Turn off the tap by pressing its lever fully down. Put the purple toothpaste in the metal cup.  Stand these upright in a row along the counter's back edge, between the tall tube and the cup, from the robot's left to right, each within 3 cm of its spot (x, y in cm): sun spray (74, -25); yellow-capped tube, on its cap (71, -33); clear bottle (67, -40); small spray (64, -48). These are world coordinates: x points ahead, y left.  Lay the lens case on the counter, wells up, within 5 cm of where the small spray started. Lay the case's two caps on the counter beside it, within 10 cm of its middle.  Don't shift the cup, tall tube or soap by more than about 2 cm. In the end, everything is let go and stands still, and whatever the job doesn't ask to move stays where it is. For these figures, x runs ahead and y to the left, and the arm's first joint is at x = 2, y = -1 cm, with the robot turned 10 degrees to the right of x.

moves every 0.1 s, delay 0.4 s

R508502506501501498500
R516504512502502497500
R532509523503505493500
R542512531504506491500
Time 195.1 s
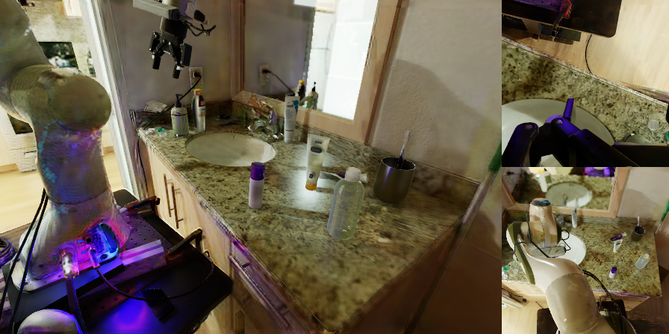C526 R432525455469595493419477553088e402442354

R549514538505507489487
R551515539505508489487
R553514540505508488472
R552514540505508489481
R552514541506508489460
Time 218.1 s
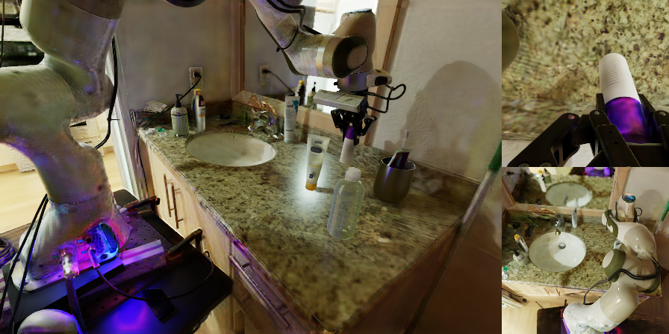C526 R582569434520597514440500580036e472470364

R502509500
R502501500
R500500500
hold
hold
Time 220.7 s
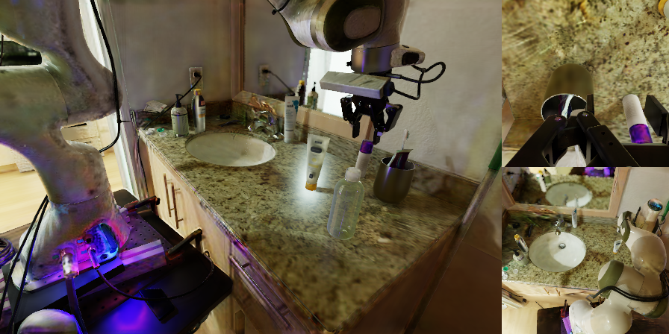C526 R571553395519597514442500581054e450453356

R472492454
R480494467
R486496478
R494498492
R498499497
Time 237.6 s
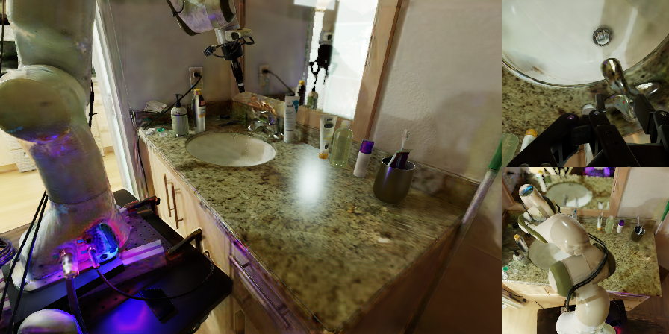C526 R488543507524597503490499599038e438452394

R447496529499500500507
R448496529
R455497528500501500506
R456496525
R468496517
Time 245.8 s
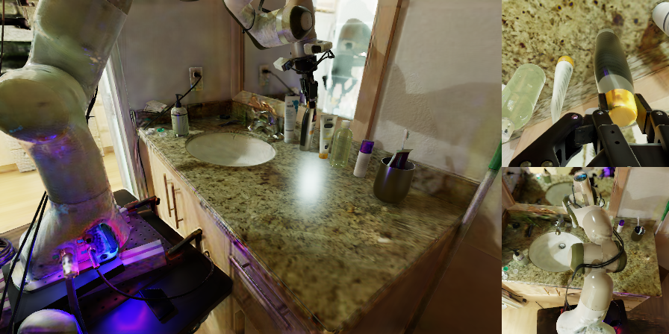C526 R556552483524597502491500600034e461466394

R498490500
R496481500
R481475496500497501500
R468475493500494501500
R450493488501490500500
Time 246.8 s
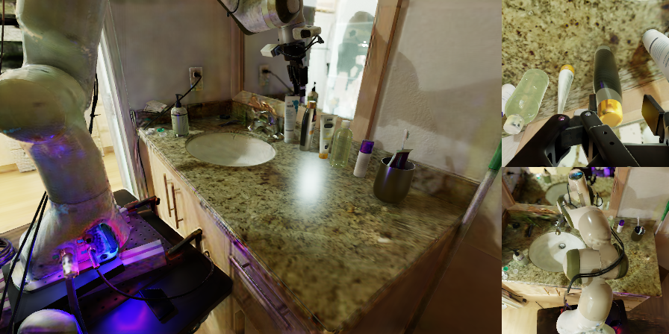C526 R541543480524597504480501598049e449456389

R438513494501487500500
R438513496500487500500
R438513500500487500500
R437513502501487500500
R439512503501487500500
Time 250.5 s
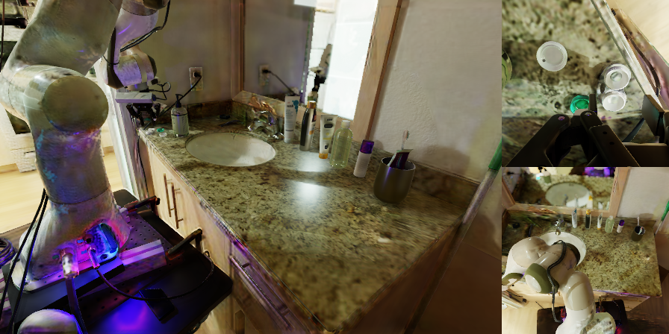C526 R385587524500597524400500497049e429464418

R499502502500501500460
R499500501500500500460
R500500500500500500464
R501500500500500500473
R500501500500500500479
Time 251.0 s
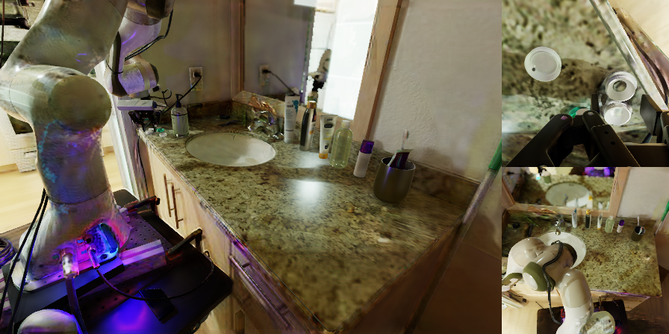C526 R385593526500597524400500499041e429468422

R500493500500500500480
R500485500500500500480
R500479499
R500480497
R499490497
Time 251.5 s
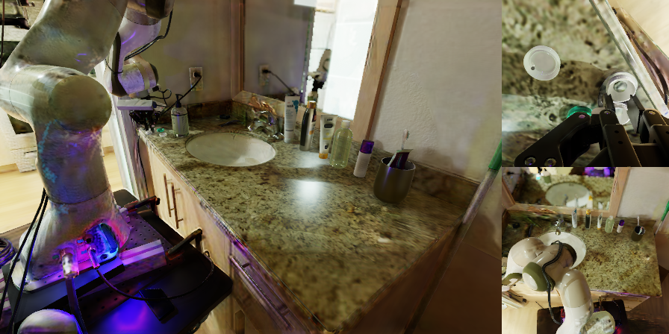C526 R385593526500597524400500499020e428468422

R500497498
hold
hold
hold
hold
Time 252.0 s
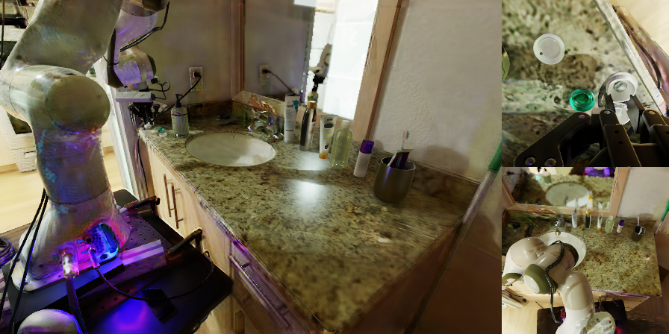C526 R385585526501597524400501499020e428465419

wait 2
R500490500
R500480499
R504460496
R505449493
R510439488
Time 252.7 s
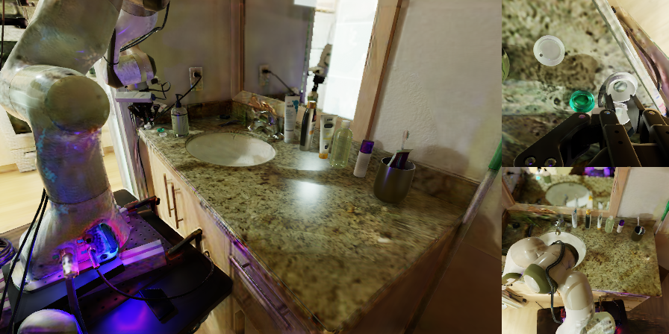C526 R385585526500597524400500499020e428464417

R512438483
R519441475
R522445470
R526456466
R517475476
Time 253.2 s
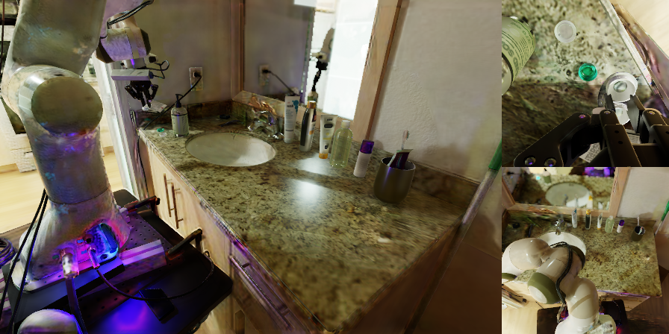C526 R388561524500597524400500499020e424454405

R520475472
R531475463
R542470452
R536484448
R540493449
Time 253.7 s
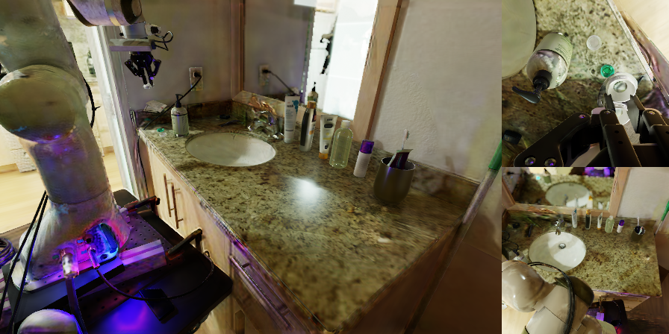C526 R398539511501597524400501499020e400444380

R543495449
R539495449
R539498449
R541499449
R541500449
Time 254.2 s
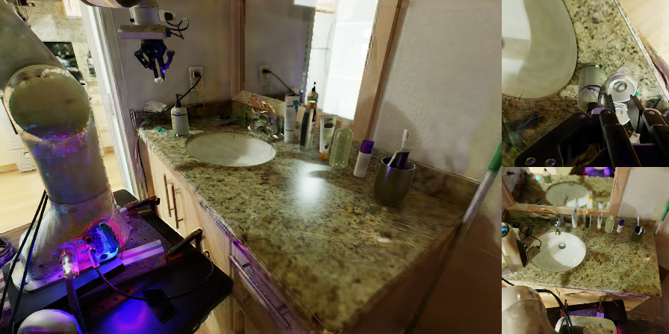C526 R420530487500597523400501499020e381446360

R540501449
R540505449
R541507449
R541512450
R540515451
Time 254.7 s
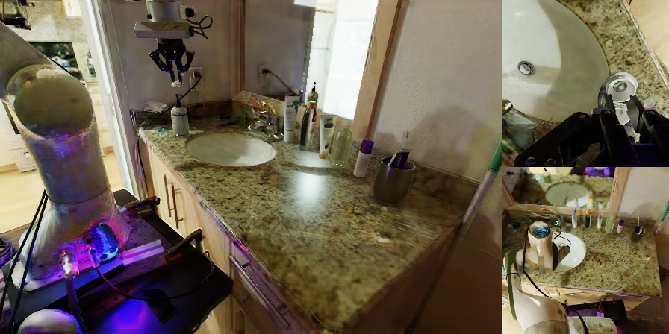C526 R442530460500597524400500499020e375451347

R539521452
R539524453
R538528455
R538531457
R537535459
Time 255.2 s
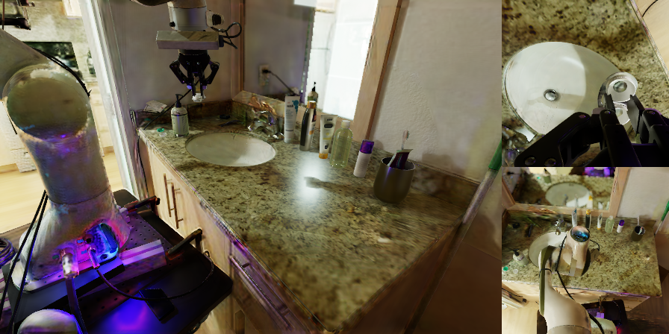C526 R464537435500597524400500499020e373453343

R536538460
R534542462
R533544463
R532545465
R533545465
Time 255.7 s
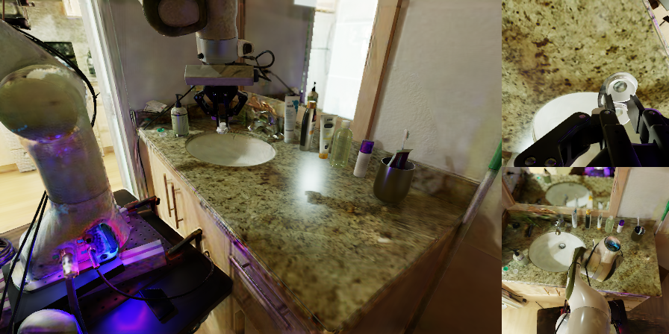C526 R483553411500597524400500499020e382448348

R528542472
R523539478
R514532490
R509528494
R504520500
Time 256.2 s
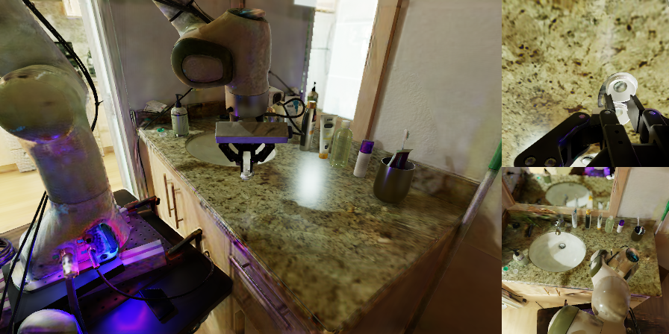C526 R499577392500597523400500499020e407442357

R503514501
R502505502
R502501501
hold
hold
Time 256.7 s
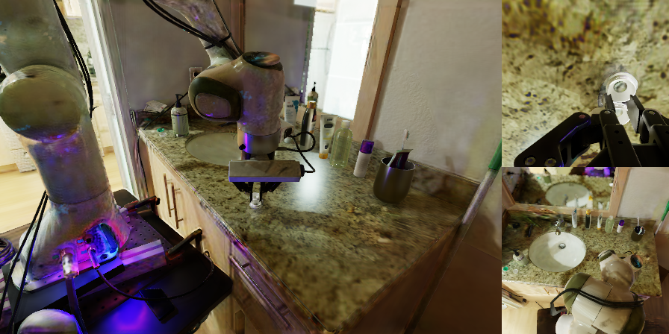C526 R504592387500597523400500499020e426443365

R501499500500500500514
R501499500500500500514
R501499500500500500514
R500499501500500500507
hold
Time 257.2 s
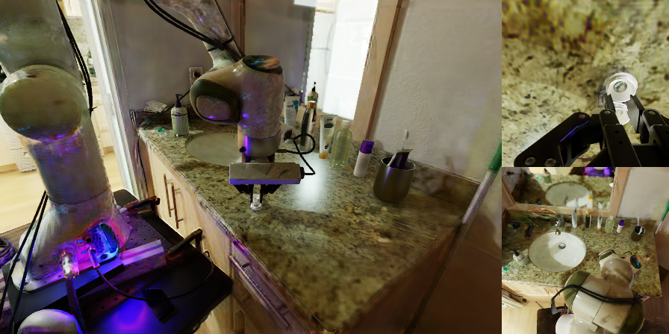C526 R504593387500597524400500499020e427443366

hold
R500489497
R500480495
R495460492501502500500
R490449491500504501500
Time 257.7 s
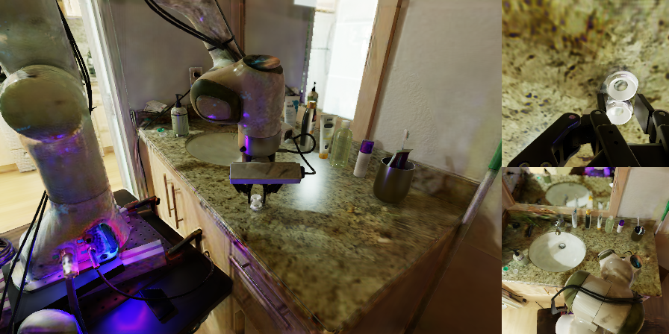C526 R505592387500597524400500499035e426443365

R484439495499505500500
R480437499499507500500
R475440505499508500500
R472441509499508501500
R468446518499509501500
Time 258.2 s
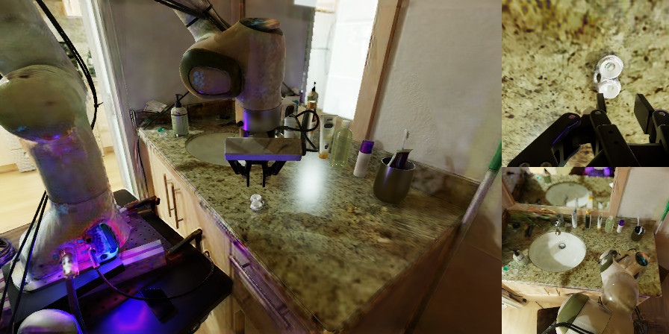C526 R503575384501597525400500503034e409442356

R466451525499509500500
R462461534499509500500
R459468540499509500500
R457478546499508500506
R457483549500508500506
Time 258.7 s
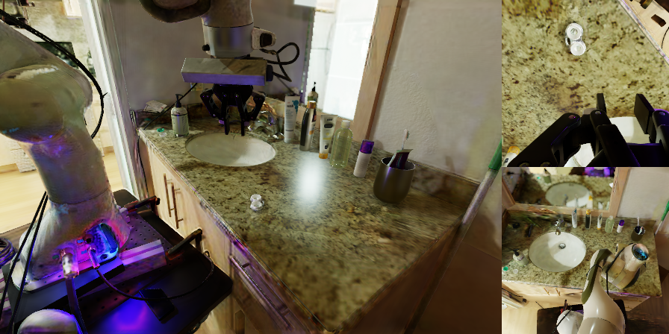C526 R489544390504597523402500518034e374452348

R458492551500508500507
R459497552500508500500
R459500553500507500500
R460500554500507500500
R461502554500507500500
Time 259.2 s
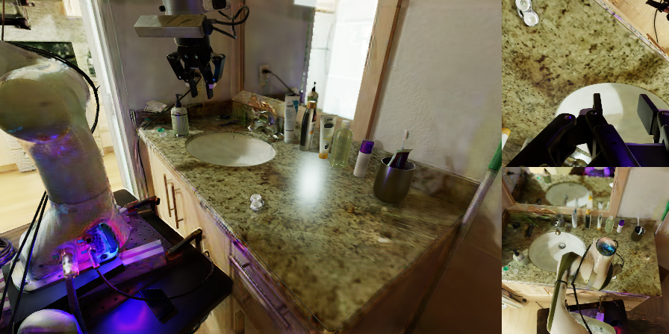C526 R468530412507597522406500533041e357465342

R461506555499507500500
R463511555500508500506
R463513556500508500506
R466519554500507500505
R467522555500507500500
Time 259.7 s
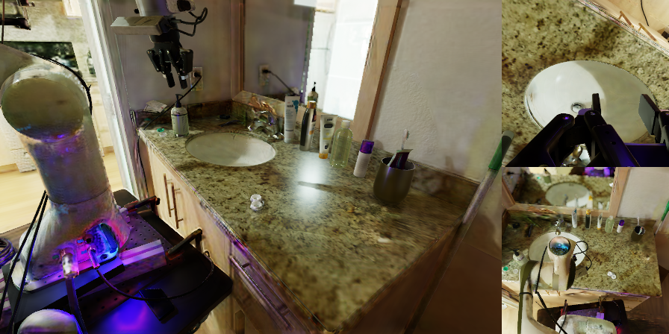C526 R446530439510597520411500545043e355467340

R470527554500508500500
R470530554499508500500
R473535552499507500500
R475537552500507500500
R478542549500507500500
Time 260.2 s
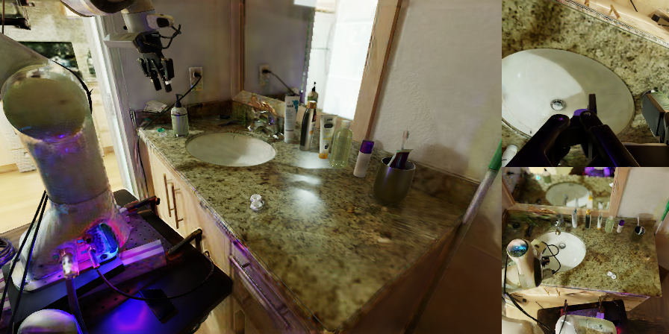C526 R426538466512598518418500557050e360460350

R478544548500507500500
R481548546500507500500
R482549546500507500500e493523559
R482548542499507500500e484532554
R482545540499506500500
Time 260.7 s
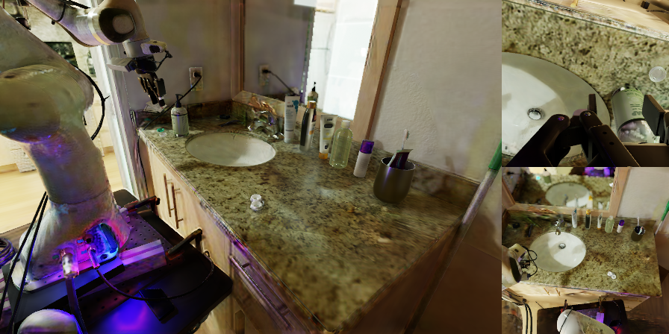C526 R412557491514598516426500568050e366455374

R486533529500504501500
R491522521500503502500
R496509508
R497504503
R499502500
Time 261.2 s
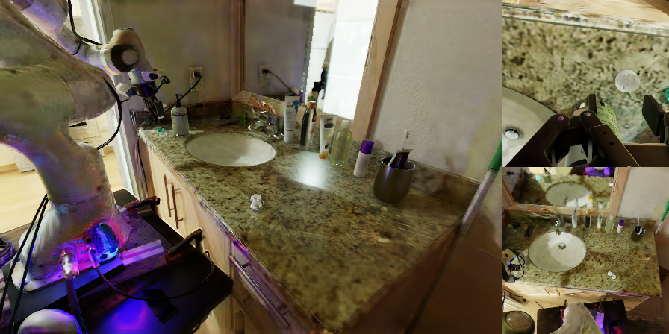C526 R403580511517598513435501576050e363465399

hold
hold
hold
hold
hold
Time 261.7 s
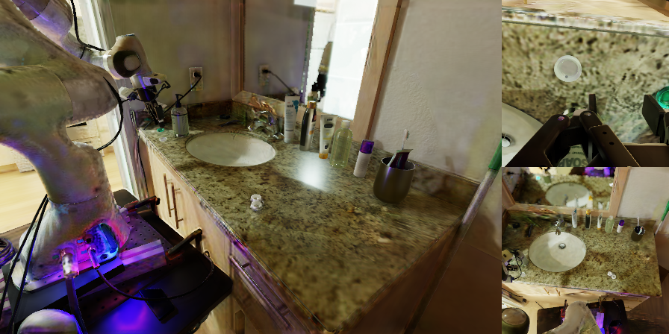C526 R402583515516598513436500577050e362469404

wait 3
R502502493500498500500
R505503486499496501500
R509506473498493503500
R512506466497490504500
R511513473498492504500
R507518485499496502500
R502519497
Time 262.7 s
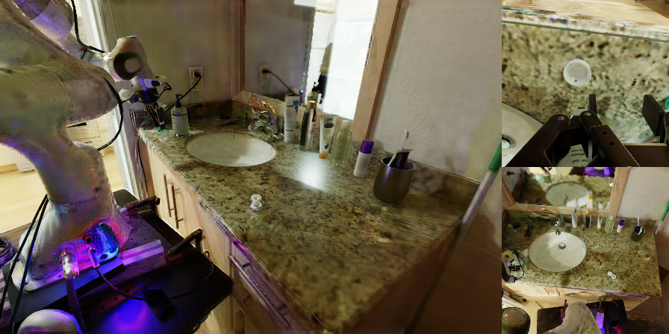C526 R403585511515598512433501574050e363468403

R501516501
R499508502500499500460
R500502502500499501460
R500499501500500501460
R499500500500500501463
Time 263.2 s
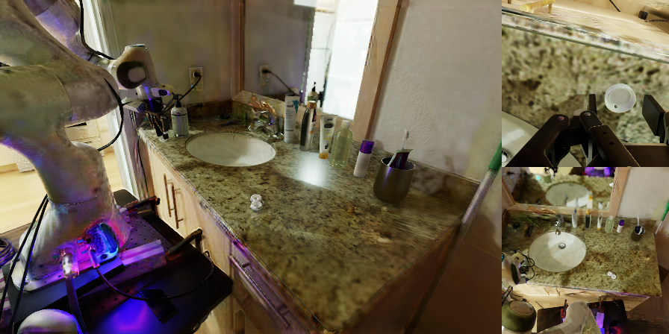C526 R408593502510599510426500568050e368464403

R498500499499500500469
R498500499500500500469
R499493499500500500469
R500485499
R500479499
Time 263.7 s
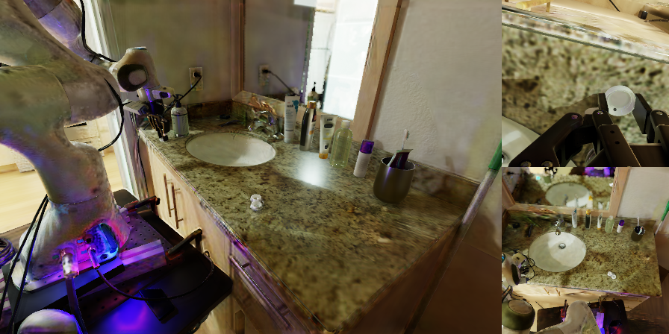C526 R408594503510599511426500567031e368465404

R500480498
R501489499
R501497498
R501500499
hold
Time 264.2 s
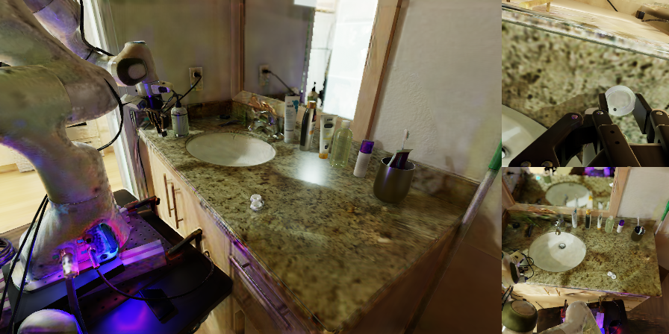C526 R407588503509599511426499567031e369463402

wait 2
R507499493
R515499486500499500490
R528499471500497500490
R537499463500497501490
R544499455500497501490
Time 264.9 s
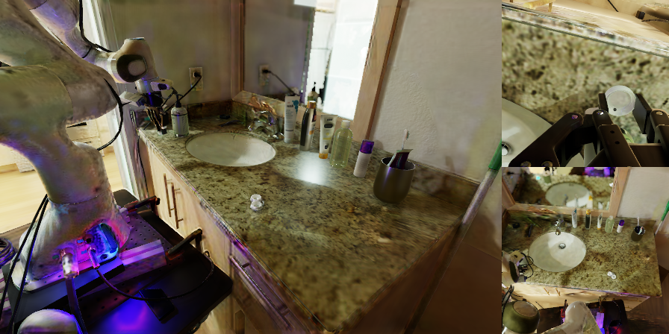C526 R408587502510599510426500567031e370461400

R545498454500496500490
R545498453500495500490
R545499453500496500490
R546498453501496501490e523487482
R546498454501496501490
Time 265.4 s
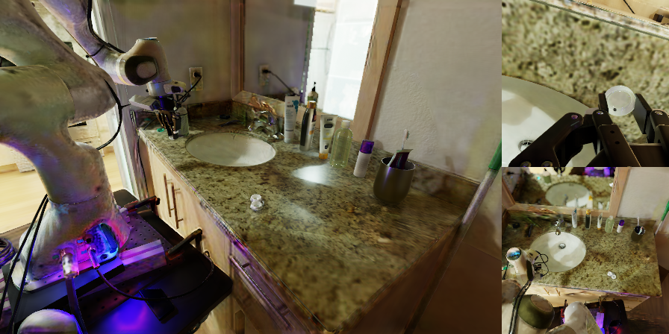C526 R426586486509599510423500564031e379454394

R545498454501496500490
R545499454500496500490
R545500454500496501490
R546499455501496501490
R547499455501496501490
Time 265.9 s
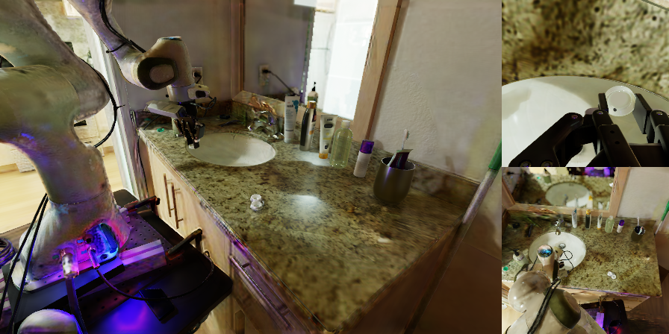C526 R451586461509599511419500558031e391446386

R547500455501496500490
R547500455500495500490
R547500454500495501490
R548499454500496501490
R548499456500496501490
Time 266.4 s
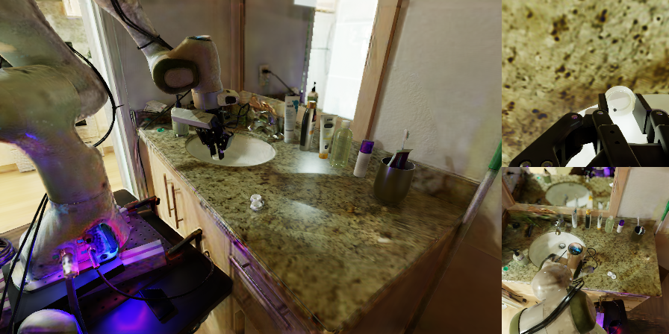C526 R476585437508599512415500553031e400444382

R547500456500496500490
R547500456500496501490
R544502458501496501490
R541504461500496501490
R526515476
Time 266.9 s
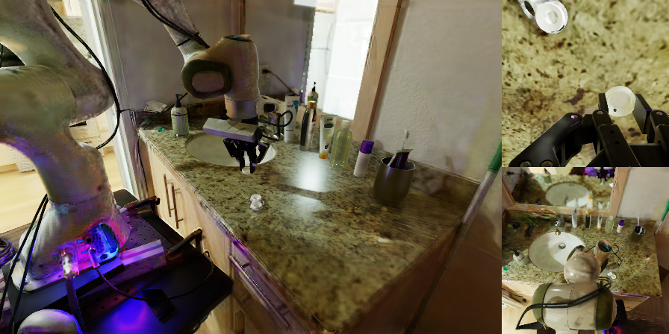C526 R501585413507599512411501546031e415443378

R514523488
R505522499
R503514498
R501505500e504502503
Re500500505
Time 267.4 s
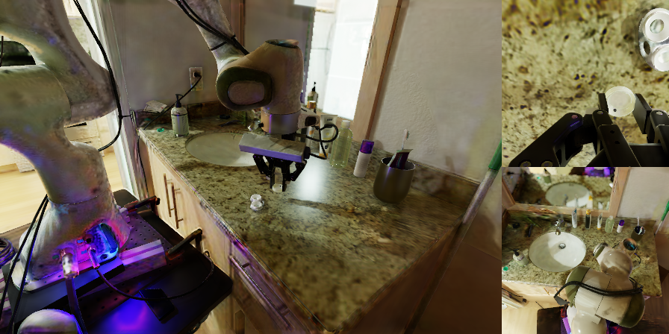C526 R520588395505599512409500542031e433445368

hold
R500499498
R500500498
hold
hold
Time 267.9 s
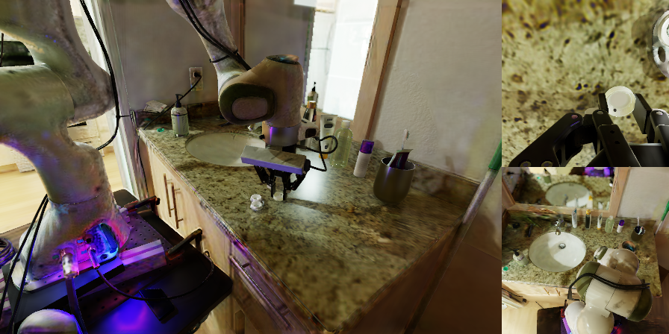C526 R520594395506599512409500542031e440447366

hold
R500499500501500500514
R500499500501500500514
R500499499500500500514
R500500500500500500508
R500500500
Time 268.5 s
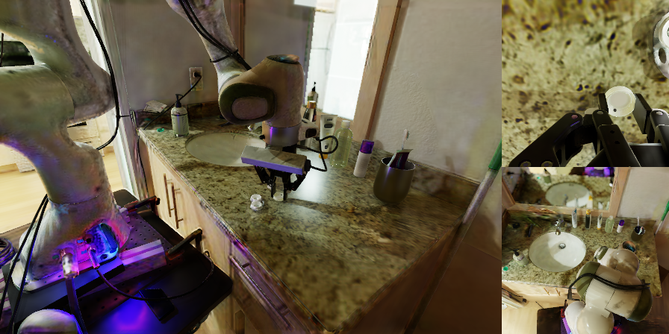C526 R521594395506599512409500542031e439447366

hold
R498491498
R497482496
R484467500
R473460507499499500500
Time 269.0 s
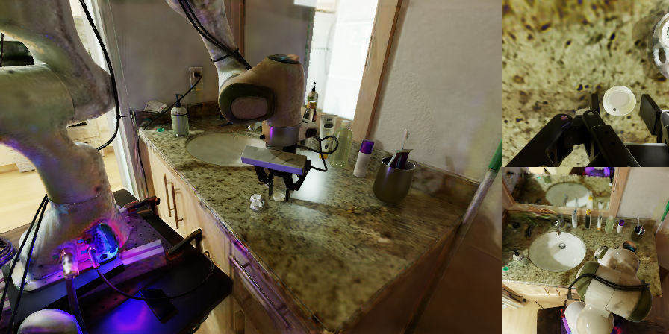C526 R520593394505599513409500542045e438446366

R461456514
R456456518500499500500
R454458519501498501500
R455457518
R455459519500499500500
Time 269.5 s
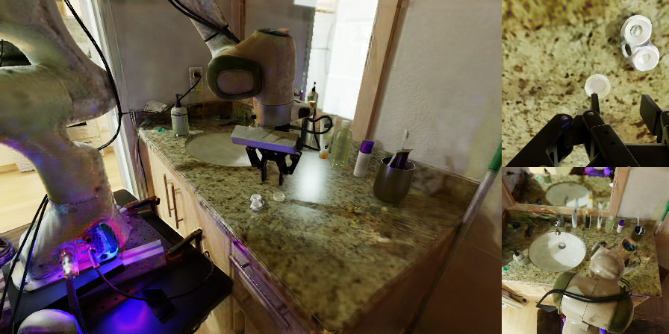C526 R513580395506599512409500541045e419443373

R454460521500499500500
R452465525500499500500e436531481
R451467527500498501500e445531475
R450474531
R450478531
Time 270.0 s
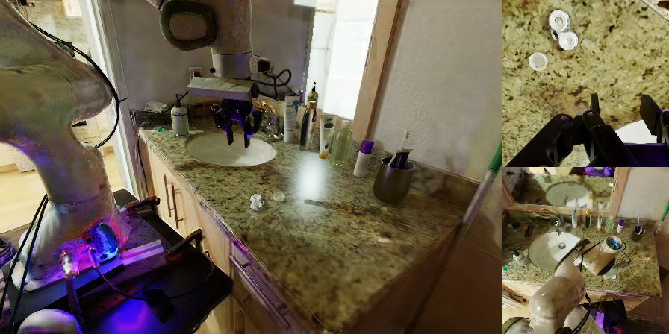C526 R490558405505599511408501538045e377450379

R451485536500499500500
R450489539499498500500
R452497543
R453501544500499501500e495507478
R455508544e501500483
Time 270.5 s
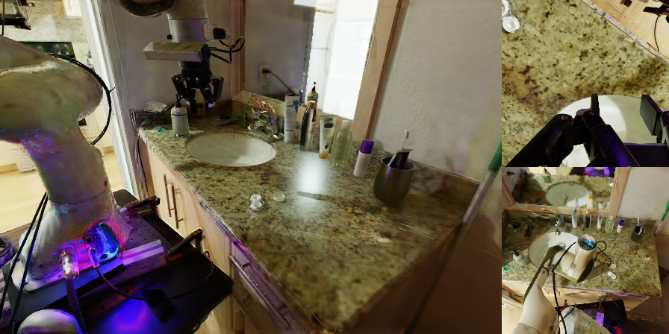C526 R464543420505599511407500536045e351466368

R456511545500498501500
R459517547
R461520548
R462521548500499500500
R461521548e511486516
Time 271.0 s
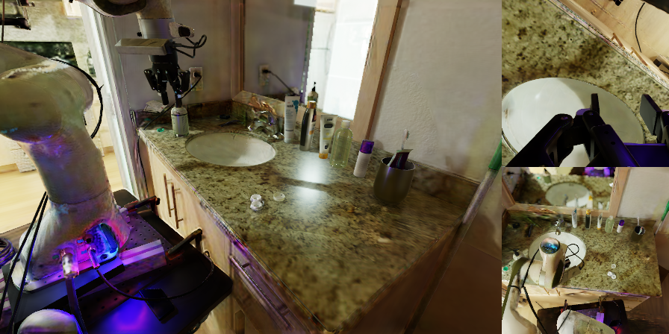C526 R439544442504599510406500533045e345473358

R462521548499499501500e513485521
R461521548
R463521550500499501505
R463522550500498500505
R464523551
